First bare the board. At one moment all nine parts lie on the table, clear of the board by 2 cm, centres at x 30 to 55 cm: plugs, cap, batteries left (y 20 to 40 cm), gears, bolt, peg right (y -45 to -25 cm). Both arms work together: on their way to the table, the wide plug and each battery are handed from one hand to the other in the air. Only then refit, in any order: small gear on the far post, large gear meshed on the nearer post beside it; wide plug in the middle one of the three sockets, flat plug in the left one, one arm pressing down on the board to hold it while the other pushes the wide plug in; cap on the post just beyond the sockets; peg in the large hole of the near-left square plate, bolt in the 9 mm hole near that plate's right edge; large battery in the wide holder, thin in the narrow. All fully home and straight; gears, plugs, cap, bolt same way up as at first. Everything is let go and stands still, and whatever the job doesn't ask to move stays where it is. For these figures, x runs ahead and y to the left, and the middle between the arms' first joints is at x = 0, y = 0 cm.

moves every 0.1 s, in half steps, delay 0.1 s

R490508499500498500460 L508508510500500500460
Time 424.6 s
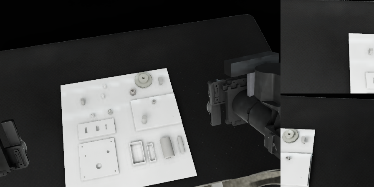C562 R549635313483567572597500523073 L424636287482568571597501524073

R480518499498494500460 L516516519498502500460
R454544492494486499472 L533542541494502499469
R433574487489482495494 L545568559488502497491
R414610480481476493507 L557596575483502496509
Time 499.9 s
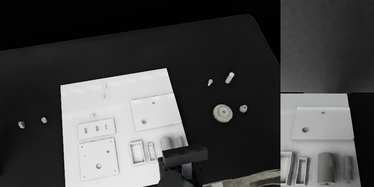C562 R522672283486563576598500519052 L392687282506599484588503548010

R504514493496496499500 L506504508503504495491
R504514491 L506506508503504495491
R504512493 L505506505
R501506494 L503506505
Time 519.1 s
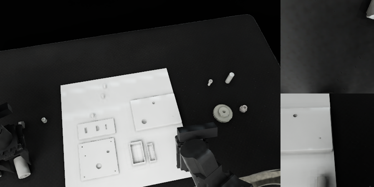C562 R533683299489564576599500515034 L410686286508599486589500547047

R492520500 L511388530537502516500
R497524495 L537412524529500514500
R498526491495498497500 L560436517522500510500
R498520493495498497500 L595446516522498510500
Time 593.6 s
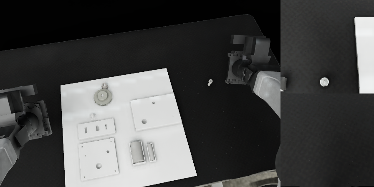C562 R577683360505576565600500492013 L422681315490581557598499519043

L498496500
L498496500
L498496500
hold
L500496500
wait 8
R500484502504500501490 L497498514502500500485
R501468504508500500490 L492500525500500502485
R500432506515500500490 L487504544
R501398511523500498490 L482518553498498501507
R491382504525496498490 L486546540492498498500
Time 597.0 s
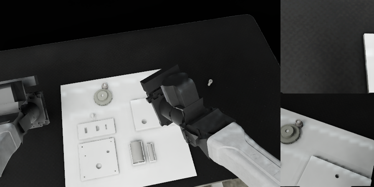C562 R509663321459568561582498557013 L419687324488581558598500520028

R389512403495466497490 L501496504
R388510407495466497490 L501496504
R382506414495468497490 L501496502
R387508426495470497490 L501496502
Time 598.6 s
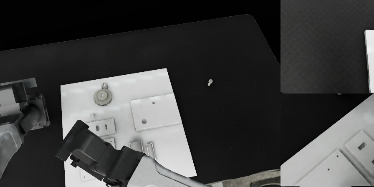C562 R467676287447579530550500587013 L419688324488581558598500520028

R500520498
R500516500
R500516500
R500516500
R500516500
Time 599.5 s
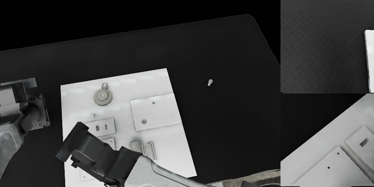C562 R468678287449580530550500586013 L419688324488581558598500520028

hold
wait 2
R500504500 L500498502500500500473
R500506500498500500490 L500498500500500500472
R500510498 L500498502500500500486
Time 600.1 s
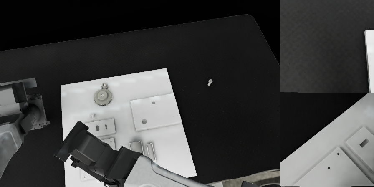C562 R467678287449580530550500586013 L419688324488581558598500520012

R502512499499500498490 L500498502500500500490
R502512499 L500498502500500500490
R502512499499498498490 L500498502500500500490
R502510499
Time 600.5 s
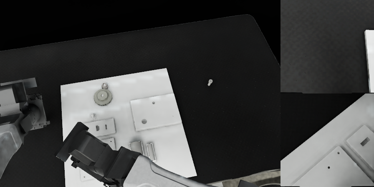C562 R468679287449581530550500586013 L419688324488581558598500520011

R500508498
R500504500
hold
hold
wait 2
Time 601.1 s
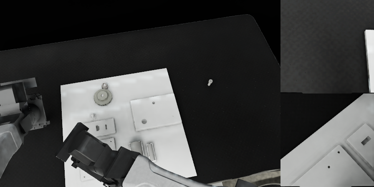C562 R468680287450581529550500586013 L419687324488581558598500520011

hold
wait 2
R502506499
R502510499499500498490
R502510499
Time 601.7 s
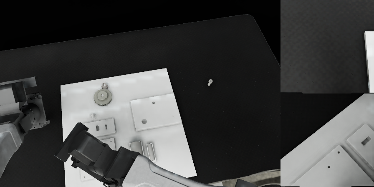C562 R468680287450581529550500587013 L419687324488581558598500520011

R502508500
R502508500
R502508500
R502508500
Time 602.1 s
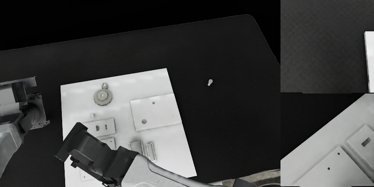C562 R467681287450582529550500587013 L419687324488581558598500520011

R502506500
R500506502
R500506502
R500504502
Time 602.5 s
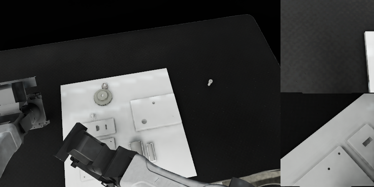C562 R467682287451582529550500587013 L419687324488581558598500520011

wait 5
R504502499501500504490
R509500496504500509490
R512502493505500512490
R515502491505500512490
R514500493504500507490
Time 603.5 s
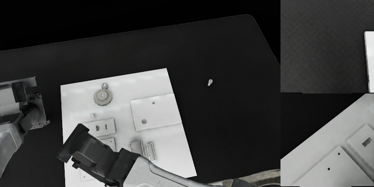C562 R467682287448580531550500587013 L419687324488581558598500520011

R516500496503502505490
R514500495
R514500495
R514500493
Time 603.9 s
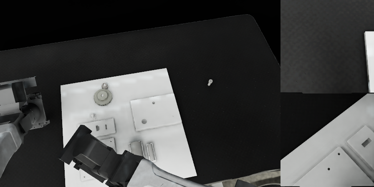C562 R467682287446578532550500587013 L419687324488581558598500520011

R512500493
R512502493
R512500493
R512500493
R512500493
R512500493
R512500493
R512500493500500502518
R512502493500500502518
R512500493500500502517
R517500492
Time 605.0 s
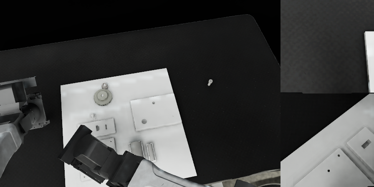C562 R467683287445577532550500587032 L419687324488581558598500520011

R509492496
R502486499
R500484500
R500492500
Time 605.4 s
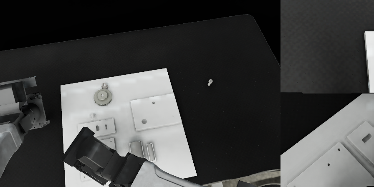C562 R469683287446578532550500587032 L419687324488581558598500520011

R493484502501500502500 L500492502502500500490
R488472505503500503500 L499482504504500501490
R485436509507500512500 L499460506510500502490
R480400513513500522500 L498438510515500504490
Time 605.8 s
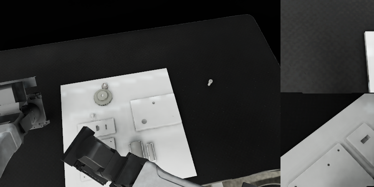C562 R469681286445577532550500587032 L419687324488581558598500520011

R481384518514502524500 L501416511519500505490
R487394519514504524500 L505398514524502504490
R508430527509508515500 L513394514526504505490
R526456534506514510500 L524406512524506504490
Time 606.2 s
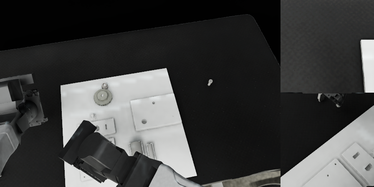C562 R467666287437568537550500586032 L419680326487577562598500520011

R559482550501522504500 L543428509518510503490
R586502557498528500500 L559446505514514502490
R611516568495534497500 L574460500512518501490
R622520571495538497500 L583468499510520501490
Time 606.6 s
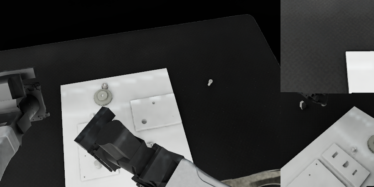C562 R478662295439566545560500580032 L424672328489573568599500515011

R630518573494540499500 L599476492508524500490
R632518573494540499500 L612482490508526500490
R630516575494540499500 L611484487508526500490
R628518572495540497500 L603482485508524500490
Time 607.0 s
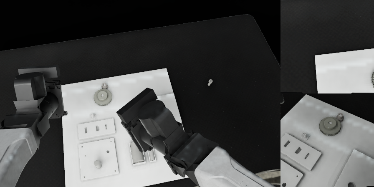C562 R500664308452568556577501564032 L440671330498570571600500503011

R627518570494538499500 L582480486508520500490
R629520568492538498500 L568482486506518500490
R631522567493536496500 L553490485504514501490
R628524566493536496500 L543500484502512500490
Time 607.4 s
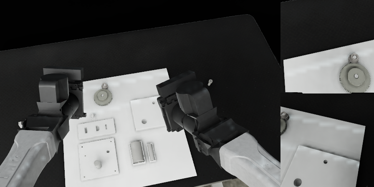C562 R523666321468569565590501543032 L453670330505569573600500493011

R627528570491534496500 L533514484498508501490
R627530576491534496500 L523532481494506500490
R616520579493532496500 L516542479489504501490
R606512577497530497500 L514554479487504501490
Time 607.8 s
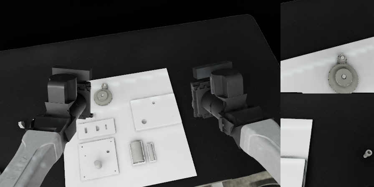C562 R546669331485572568598501521032 L458670330508568573599500489011

R582512568497522497500 L512554478487502501490
R568516559497518497500 L512546478489502501490
R542528554497512497500 L509538480492502500490
R525538554497506497500 L507536479491502502490
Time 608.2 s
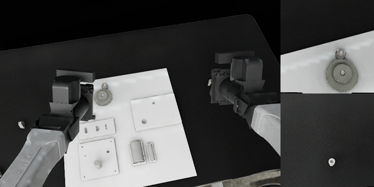C562 R560671339494572569600501507032 L459674330508570571599500489011

R512538549 L505538479491502502490
R507532543 L505536479491502502490
R506516534 L505532479492502500490
R507506531 L505530479492502500490
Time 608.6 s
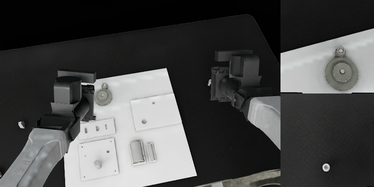C562 R561676343495574567600501506032 L459676330508571570599500489011

R506504526 L505528481494502500490
R506504524 L505528481494502500490
R507506522 L505528479494502500490
R507506522 L506522483494502500490
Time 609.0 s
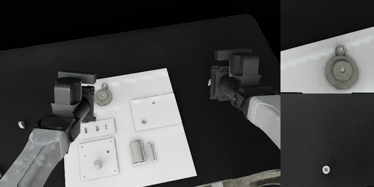C562 R561676344495574568600501506032 L459677329508572569599500489011

R506508516 L506510491
R506506510 L505502497
R503502505 L500502498
hold
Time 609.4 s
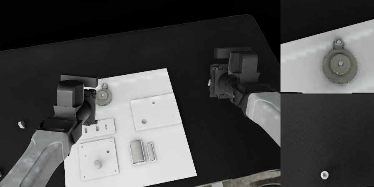C562 R561677346496574567600501506032 L459679327508573568599500488011

hold
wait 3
R498500514 L500502500
R495502526 L500506500
R493504542 L498508500498500500490
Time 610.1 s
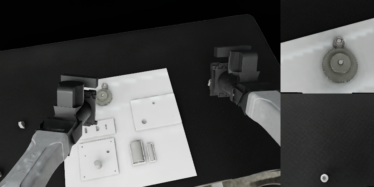C562 R561676348496573568600501506032 L459680327508573567599500488011

R491508549 L500510498
R491516541 L500512500496500501490
R493522527 L498514500
R494532507 L498510500
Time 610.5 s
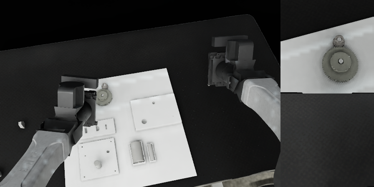C562 R561677357496572569600500506032 L459681327508574567599500488011

R495536495
R496530493
R495530486
R497534481494500500500
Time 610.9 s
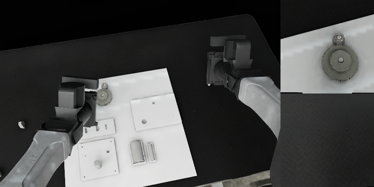C562 R561679360496571570600500505032 L459682327508574566599500488011

R498538477492500500500
R497540472490500499500
R495540472488500499500
R495538472490500499500
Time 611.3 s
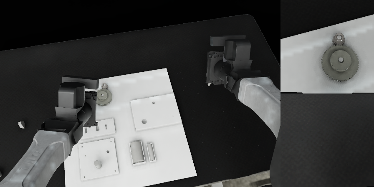C562 R561679360496570571600500505032 L459682327508574566599500488011

R496534474490500499500
R496534474490500499500
R496532474490500499500
R495528478492500500500
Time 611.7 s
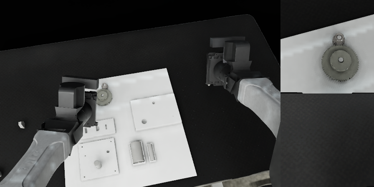C562 R561681359496571570600500505032 L459682327508574566599500488011

R496518484494500500500
R496508493
R495502497
R495502497
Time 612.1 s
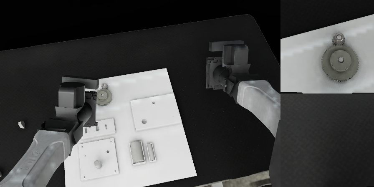C562 R561684357497573568600500505032 L459682327508575566599500488011

R497500497
hold
hold
hold
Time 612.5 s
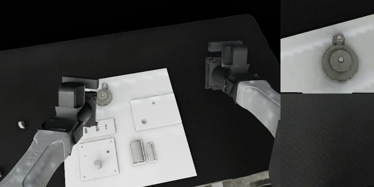C562 R561684357496573568600500505032 L459682327508575566599500488011

hold
R500500500500500500468 L500498502500500500519
R500500500500500500468 L500498502500500500519
R500498500500500500484 L500498502500500500517
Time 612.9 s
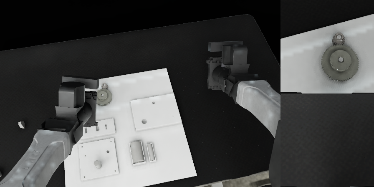C562 R561684357496573568600500505013 L459683326508575565599500488021

R502500500500500500490 L500492506
R500498500500500500490 L502488507
R500500500500500500490 L500488506
L500488506
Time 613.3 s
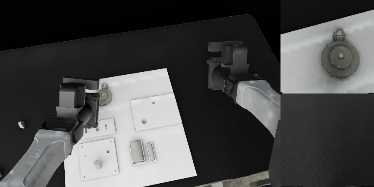C562 R561684357496573568600500505010 L459683326508576564599500488028

L500488506
L500488506
L501490504
L502476507508500500500
L500462506511500499500
L500434506515500498500
L500406506521500497500
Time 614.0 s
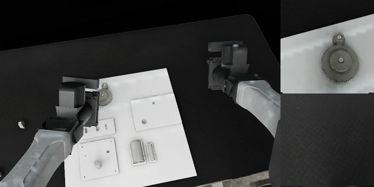C562 R561684357496573568600500505010 L460682327509574566599500488028

L489398501523498498500
L478406496519496497500
L461444482509494498500
L440478470500490498500
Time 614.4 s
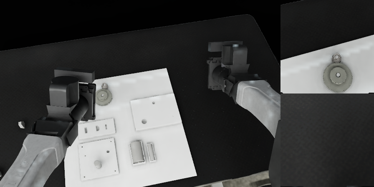C562 R561684357496573568600500505010 L459668329509566575599500488028

L409506452492484500500
L391522435486482498500
L377530423482480497500
L372528420482478497500
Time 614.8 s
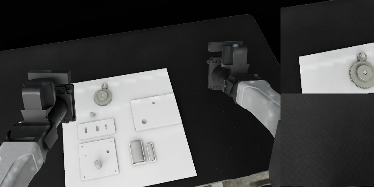C562 R561684357496573568600500505010 L443666325500567574600500499028

L374526418482480497500
L378524419484480498500
L395524428485484496500
L410524431486488497500
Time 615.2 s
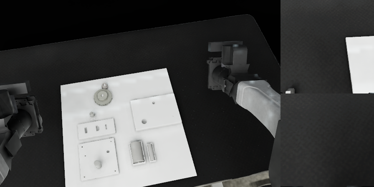C562 R561684357496573568600500505010 L419668315489573568599501515028

L437524449489492495500
L454528461491496496500
L477540484491498494500
L490552499493500494500
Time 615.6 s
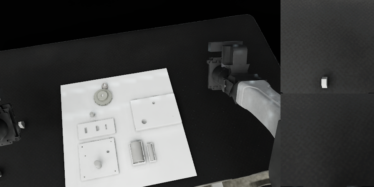C562 R561684357496573568600500505010 L406670309484575565598502522028

L502556509493502494500
L506550508493504494500
L508532502495504495500
L508520502497504495500
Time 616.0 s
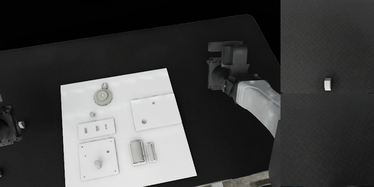C562 R561684357496573568600500505010 L405675310484576563597502522028

L508514500
L508514500
L508514500
L508514500
L506512500
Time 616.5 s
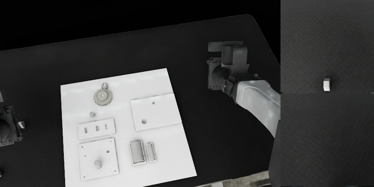C562 R561684357496573568600500505010 L405676311485576563598501522028

L504508499
L502504499
hold
hold
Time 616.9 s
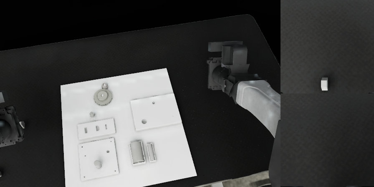C562 R561684357496573568600500505010 L406677311487577563598500521028

hold
R501482502504500501490 L497502514500494500500
R503468505508500500490 L493502527500490500500
R502434507516500500490 L483502541500484500500
R499400510522500502490 L479502548500480500500
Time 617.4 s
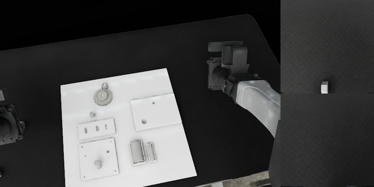C562 R561684357496573568600500505010 L405678313487577563598499522028

R488380507527496501490 L484512537498480500500
R477374502529494501490 L490524522498482500500
R455404484520486501490 L497530505498486501500
R437440465512480501490 L498526500500490502500
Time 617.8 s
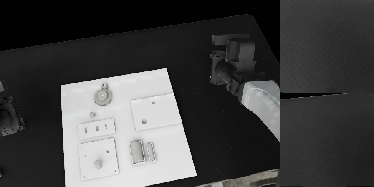C562 R559671358495567574600500506010 L403681319483577562596499528028

R412468442504472499490 L501522494498492501500
R390476428502466499490 L505528487494494499500
R374470420503460497490 L506532483492494498500
R369464417504458499490 L506534483494496499500
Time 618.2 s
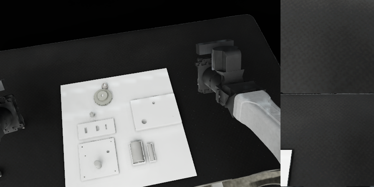C562 R545670348486568572598500519010 L402681321481575563596500529028

R369462415504458499490 L507530481494496499500
R372466413504458499490 L507528479492496498500
R372470413504458499490 L509526480492496498500
R372472413502460500490 L509526482492496498500
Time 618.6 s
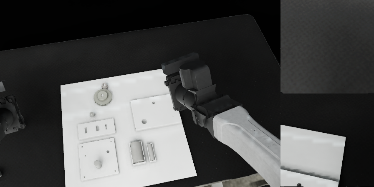C562 R522669333471569566591499541010 L402682321481575564596500529028

R374474412502460500490 L507524481492496498500
R373472414502460500490 L506520485494496499500
R373468416501462502490 L504512491
R372464420503462505490 L503506495
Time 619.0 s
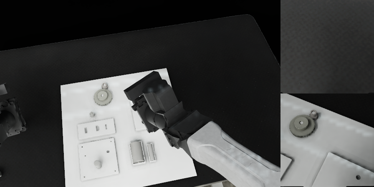C562 R501670317459573554579499562010 L402684319481576562595500530028

R374458437504466507490
R378462444504468507490
R402480454501476504490
R421492461498480501490
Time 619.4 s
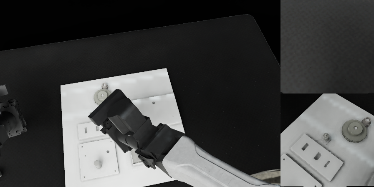C562 R482668304449574545565499576010 L403685319480577561595500531028

R446512478494488499490
R460528488495494497490
R473534493493496496490
R478532496495498497490
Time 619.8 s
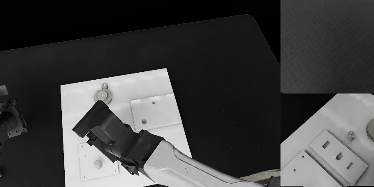C562 R476674299450578538560499580010 L403685319480577561595500531028

R479514501498498500490
R479500503500498502490
R478492505
R478490507
